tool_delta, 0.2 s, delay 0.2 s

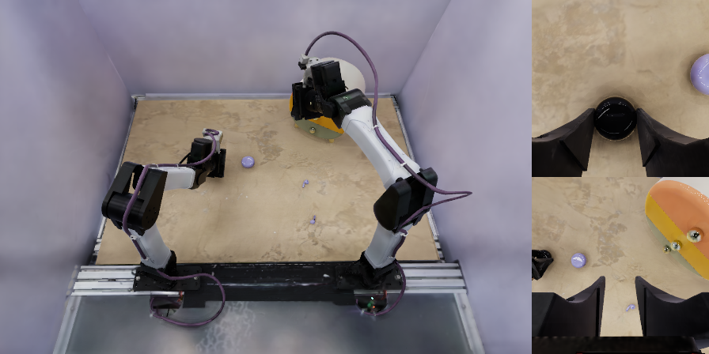R 103 677 611, -33 64 70, 94 13 33, 37. L -188 929 564, 13 69 71, 98 -1 -17, 49. Camera 950, 0 87 49, 100 0 0

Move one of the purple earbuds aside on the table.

R500500500500500500501 L500500500500500500516
